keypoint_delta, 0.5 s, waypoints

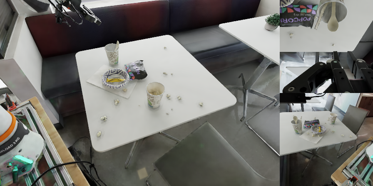R -215 351 806, 64 73 24, -36 0 93, 21. Camera 624, 1 75 66, 100 -1 0

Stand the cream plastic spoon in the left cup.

R499497497502498498498498506
